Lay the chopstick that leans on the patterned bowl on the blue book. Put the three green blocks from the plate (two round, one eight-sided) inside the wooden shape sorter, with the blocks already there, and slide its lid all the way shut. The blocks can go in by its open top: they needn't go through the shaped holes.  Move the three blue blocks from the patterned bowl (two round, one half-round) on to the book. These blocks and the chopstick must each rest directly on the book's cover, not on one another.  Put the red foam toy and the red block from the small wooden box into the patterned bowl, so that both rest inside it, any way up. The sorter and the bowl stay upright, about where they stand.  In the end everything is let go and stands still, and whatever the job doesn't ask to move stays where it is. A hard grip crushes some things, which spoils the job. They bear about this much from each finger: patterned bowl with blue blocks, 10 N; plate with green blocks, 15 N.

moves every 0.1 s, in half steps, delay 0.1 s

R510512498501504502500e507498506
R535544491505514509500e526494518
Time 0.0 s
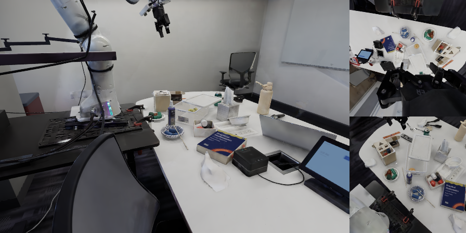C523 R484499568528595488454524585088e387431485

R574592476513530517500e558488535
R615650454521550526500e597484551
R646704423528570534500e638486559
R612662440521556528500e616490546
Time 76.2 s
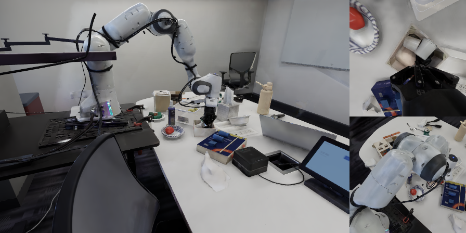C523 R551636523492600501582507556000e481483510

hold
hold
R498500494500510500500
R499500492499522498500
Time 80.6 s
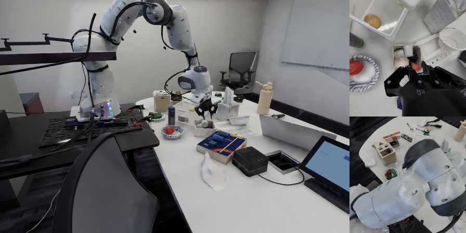C523 R551617523522592532598481490040e477469480

hold
hold
hold
hold
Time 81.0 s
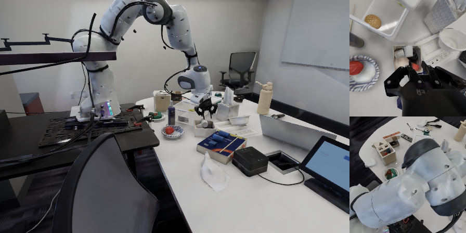C523 R551617523522592532598481490040e477469481

hold
R502520499496502501500
R504536500494502502500
R510554505491504504500
R518568508488508502500
R527574509492508501500
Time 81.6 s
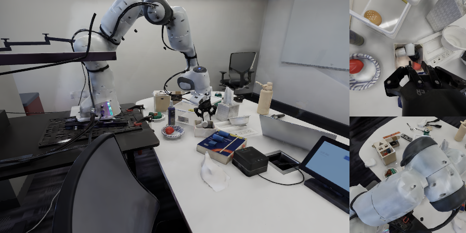C523 R550620522520594528598481491040e478470484

R531576509494508500500
R534572504497506499500
R533568498
R529560497
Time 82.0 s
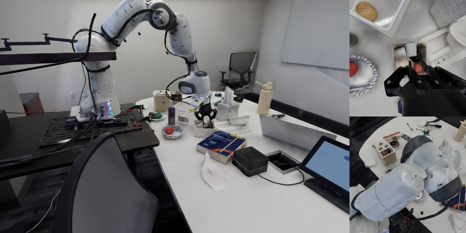C523 R551627524519595525598483490040e481475490

R525556499
R522548500
R520542501
R518532502
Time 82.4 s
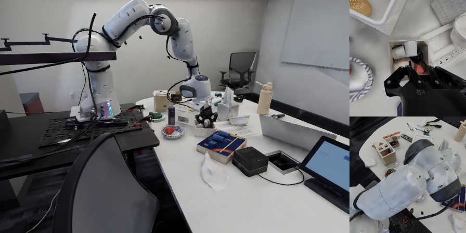C523 R552633523519595525598483489040e483480490

R516526502
R516522502
R514520503
R513520501
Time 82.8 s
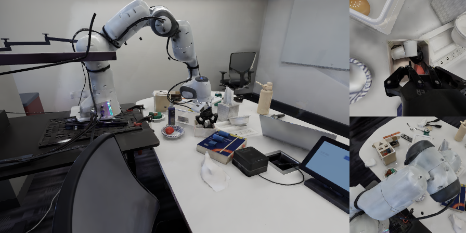C523 R553634523520595525598483488040e484482490

R513520501
R511520502
R508514503
R505508502
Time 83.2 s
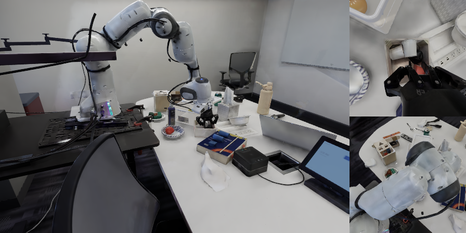C523 R554636523521595524598482488040e484483490

R503502503
hold
R499496503
R496496501
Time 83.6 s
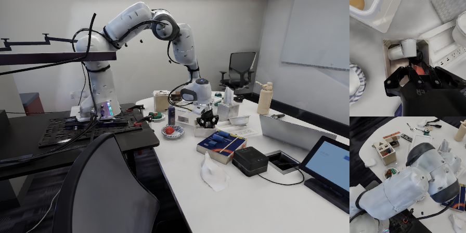C523 R555637523521595524598481489040e485485490

R496496501
R497496499
R497496499
R497496499
R497496499
R497496499
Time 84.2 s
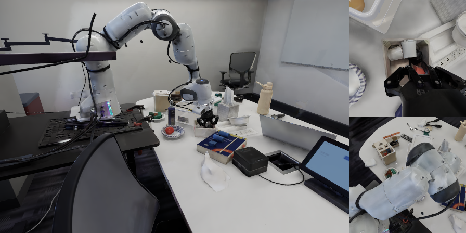C523 R555637524521595524598481488040e485485490

R497496499
R497496499
R497496499
R497496499
R497496499
R497496499
R493498492497498503500
R491500486492494507500
R487500488491494510500
R487500494492494512500
R490498502486496514500
R494500502478496515500
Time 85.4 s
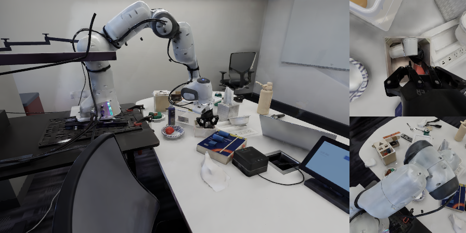C523 R553637522517596522598485491040e484483494

R499502503470496516500
R502502506467496515500
R505502507474496510500
R507504508484496504500
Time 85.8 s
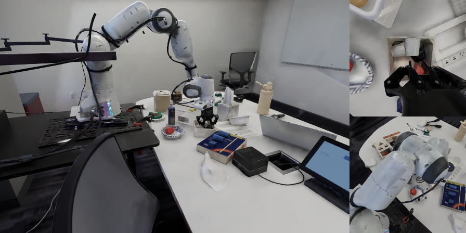C523 R552636522509599510599492493040e480481508

R510506503492498501500
R512508498
R511508496
R511508500
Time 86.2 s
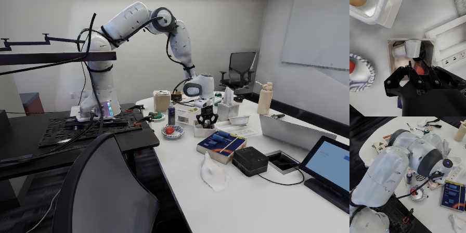C523 R551636522508600506599492494040e478481514

R511508506
R510508509
R507508508
R504506505
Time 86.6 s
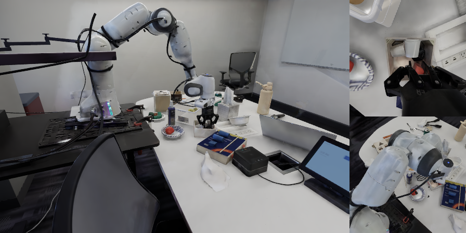C523 R552636522508600505600492495040e478482515

R502502499
hold
hold
hold
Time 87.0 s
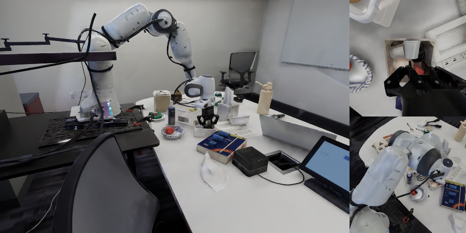C523 R553637522508600504600492495040e479483515

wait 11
R494496496
R489496494
R481496494
R475496497
R471496498
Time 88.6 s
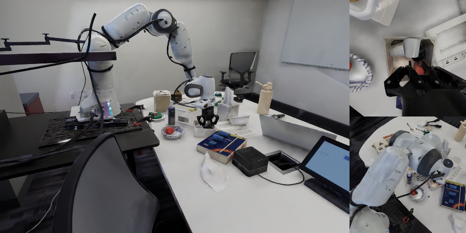C523 R552637521507600504600493494040e479483515

R470494501
R470494499
R469496497
R474496495
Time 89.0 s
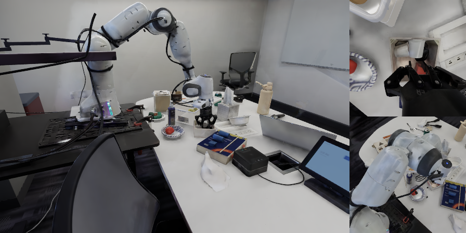C523 R549637522507600505600493494040e478481515

R483496494
R489496494
R492496495
R502500495497506493500
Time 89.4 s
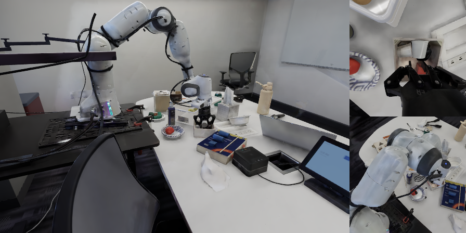C523 R547637522507600505600494494040e478480515

R512502498495516487500
R518504497494524483516
R522508500490530480516
R522512500487526483514
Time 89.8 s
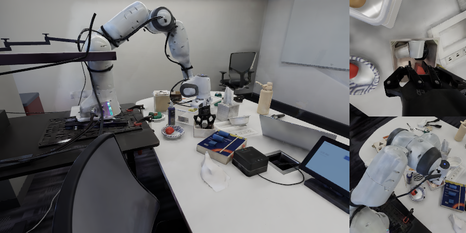C523 R548636522512599504598489486047e477480516

R519514499488520485505
R517514500489512489500
R516512498493506492500
R517512494495504493500
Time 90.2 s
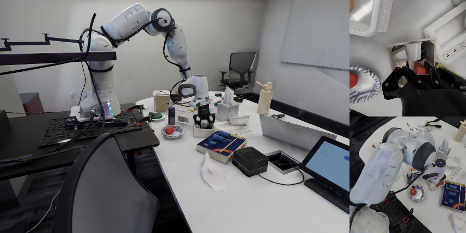C523 R549636522516599499596484477056e476482521

R517510494496502495500
R518510495496502495500
R515510499
R510510503
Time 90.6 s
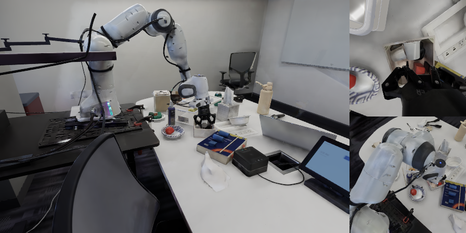C523 R550637521517598498595483475056e475483522

R506506504
R503504503
hold
hold
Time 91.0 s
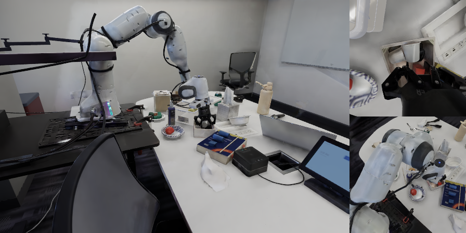C523 R551638522519598497595481476056e475485524

R499496498
R497496499
R496498501
R496498501
R496498501
R496498501
R496498501
R496498501
R496498501
R496498501
R496498501
R496498501
R496498501
R496498501
R495496498505492507484
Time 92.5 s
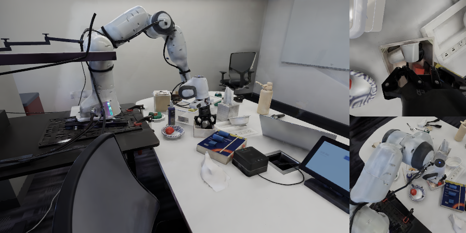C523 R551638522519598496595481476056e476485523

R495492493507484512484
R494490490511478517486
R499486485512474521500
R502486489510478515500
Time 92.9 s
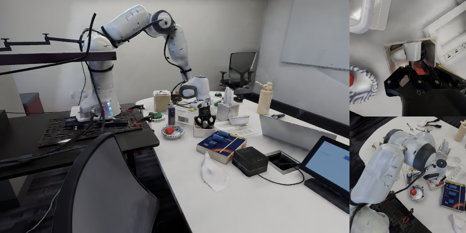C523 R550638521514599500597487480040e477483520

R506488493506484510500
R504496499502488506500
R503500501501490502500
R503504501499492503500
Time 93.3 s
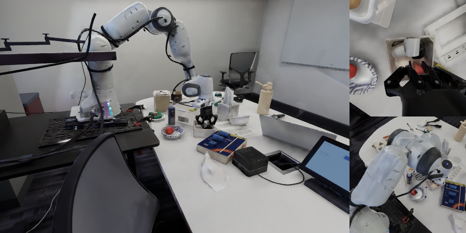C523 R550636520509599504598492484040e478481515

R504504499499492503500
R505504496
R505502496
R505502496
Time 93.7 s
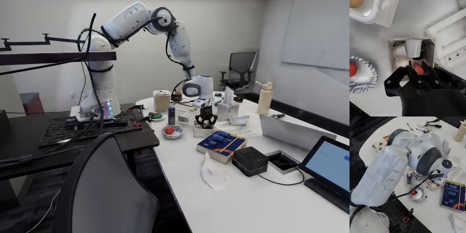C523 R550636521508600504599493487040e478481515

R504504499
R502504499
R501504502
R500504500
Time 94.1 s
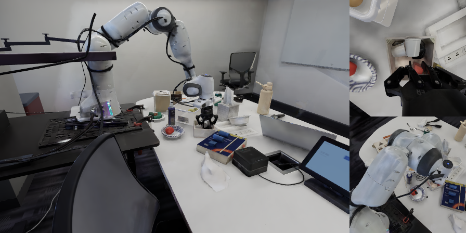C523 R550636520508600505599493488040e478481514

R500504500
R500504500
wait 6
R497500497
R491500493
R485500493
R478500493
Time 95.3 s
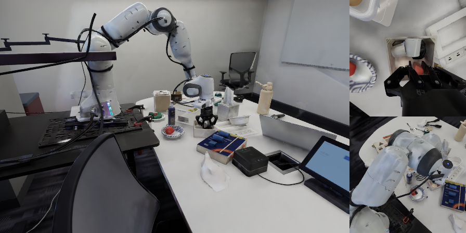C523 R550637520507600504599493488040e478481515

R473498495
R471496496
R474494495
R480492493
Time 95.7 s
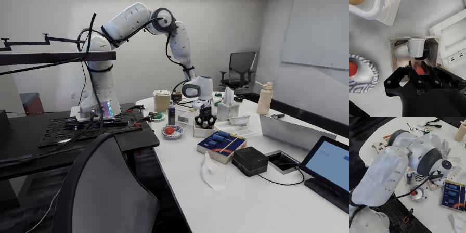C523 R548638520507600504599494488040e478481515

R484488491
R486488492
R495490493497512493500
R501492497494520490500
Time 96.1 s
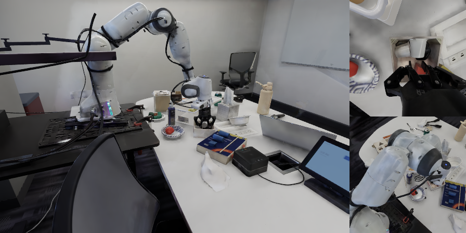C523 R547638520508600504599493488040e478481515

R509494501491528488516
R515496505489530487516
R515498505489526487514
R515502505489522489505
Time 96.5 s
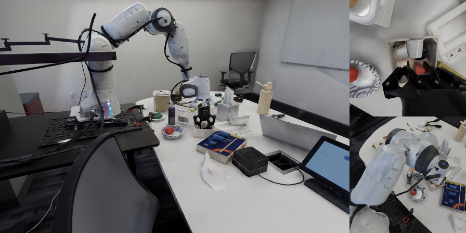C523 R548637520512599500597488479054e477481518

R511506502493516492500
R512506498493512494500
R514504497496508495500
R514502497496508495500
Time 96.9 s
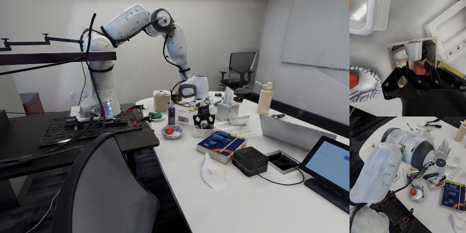C523 R548637521514599497596486474057e475482523

R513502499498506494500
R511502502498506494500
R510504505499504496500
R508504503
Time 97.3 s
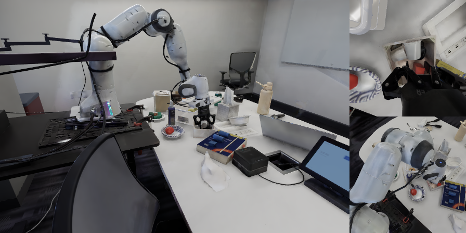C523 R549637520515599496595484472057e475483524

R508504503
R504502500
hold
hold
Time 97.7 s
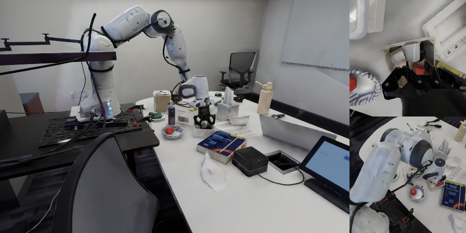C523 R550638521516599495594483472057e474484525

hold
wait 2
R504500494499500492500
R510502488498502484500
R506504489499500485500
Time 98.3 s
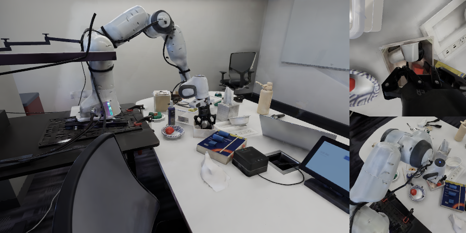C523 R551637520519598495594481471057e475484525

R497504493499500492500
R492504486
R488502479
R487502477
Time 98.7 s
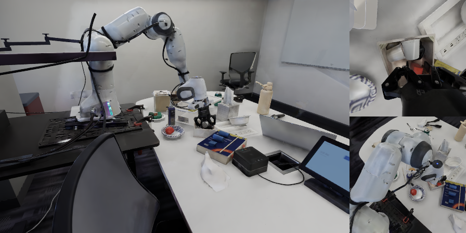C523 R552639519523597493593476471057e475486525

R485502478
R486500486
R489498494
R489498500
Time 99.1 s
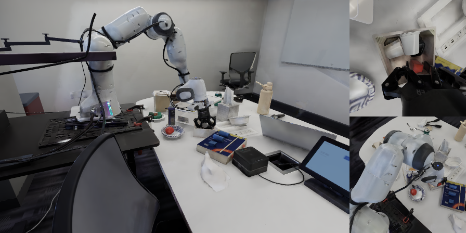C523 R551639516524597493592475469057e476486523

R490496502501494502500
R489496500501494502500
R489496500
R489496500
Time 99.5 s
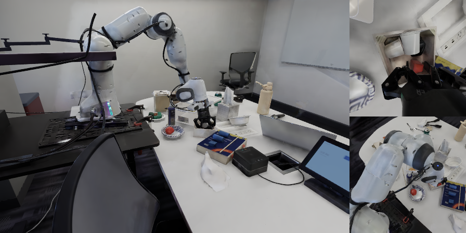C523 R551639516524597493592475470057e476486523

R491494499
R496494500503498501460
R496492501503500501460
R499492503501500502460
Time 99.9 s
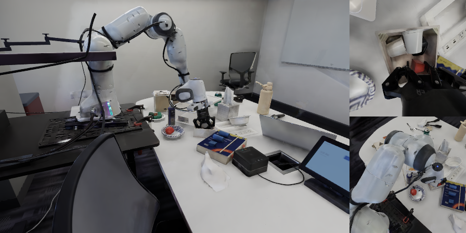C523 R550640515523597494593476471049e477486522

R498494501501500502460
R496498501501500502462
R496500501499500503462
R496502501499500503462
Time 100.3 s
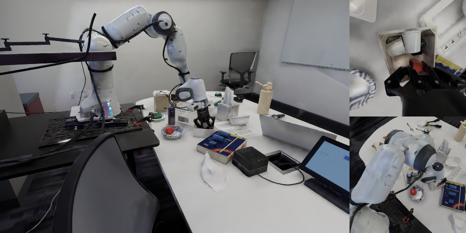C523 R550638515524597494593476471038e477485521

hold
hold
hold
hold
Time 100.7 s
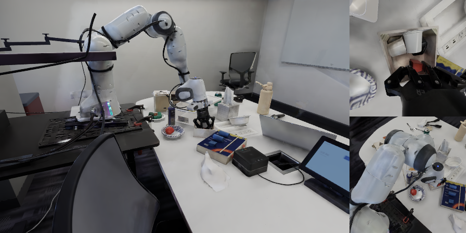C523 R549639516523597494593477471038e477485521

hold
hold
hold
hold
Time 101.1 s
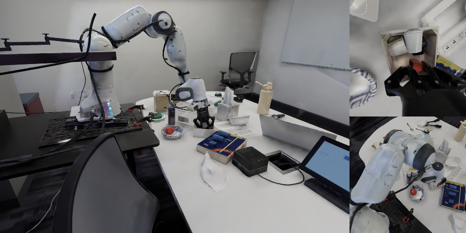C523 R549639516522597494593477472038e476485522

hold
hold
hold
hold
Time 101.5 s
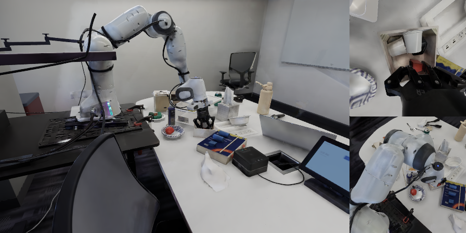C523 R549639516522597494593477471038e476484522

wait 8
R501486502
R500470504
R495442510
R490416514
R468384517501498502490
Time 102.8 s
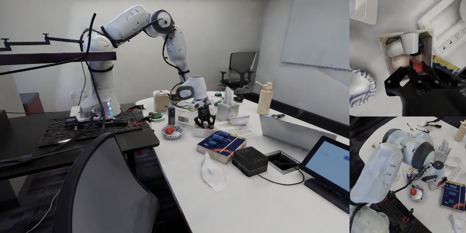C523 R551635516523597494593476472038e475482523

R446360516501496504490
R409368509504488509490
R380384501505480513490
R342428485505466519490
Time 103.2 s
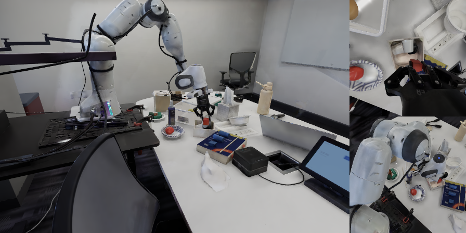C523 R548619520523597495594477474038e467469524

R317462474505456524490
R311492469503450525490
R318506467502450523490
R344508467502454516490
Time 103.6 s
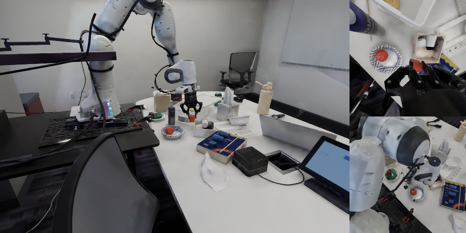C523 R523616518510600500599490492038e462456516

R365508472501460513490
R393504477501468508490
R414500482501474504490
R439496485502480499490
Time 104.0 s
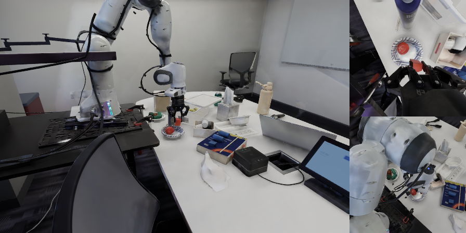C523 R502620514499600501600501510038e462454509

R458492486501484497490
R479488489500490496490
R493486492500492496490
R500486496502494495490
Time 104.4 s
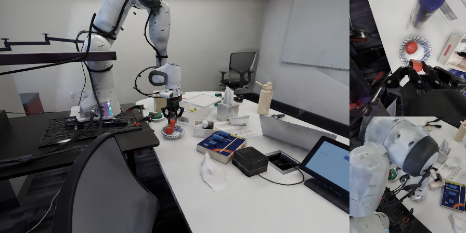C523 R495621513497600501599503515038e462453507

R504486494502494495490
R504486494502494495490
R503486492502494493490
R502488495500496496490
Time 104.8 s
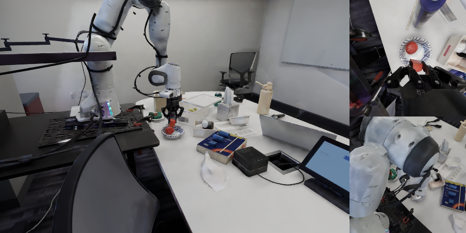C523 R495620513498600501599502516038e462453507

R499492496
R500496500
hold
hold
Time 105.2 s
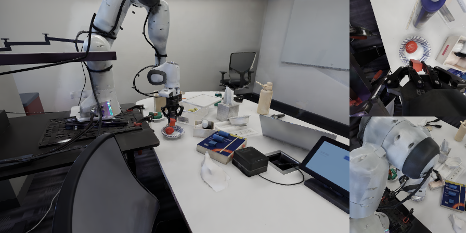C523 R495619513499600501598501518038e461452505

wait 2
R500516500
R501530502
R501552502
R500572500
R503582501
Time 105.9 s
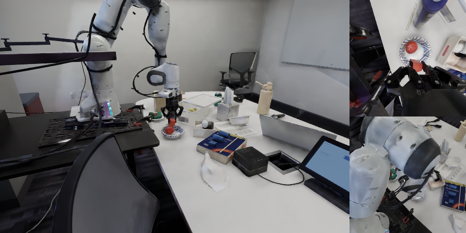C523 R494620513500600501598500518038e463454505

R507586502
R510580503
R512572504
R512558504
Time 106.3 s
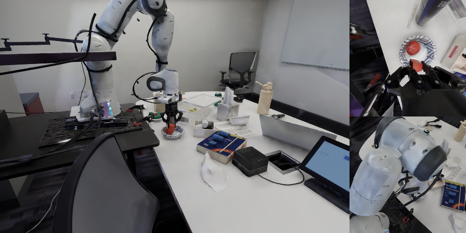C523 R494629512499600501598500518038e470461505

R510548505
R510536505
R508528503
R508522503
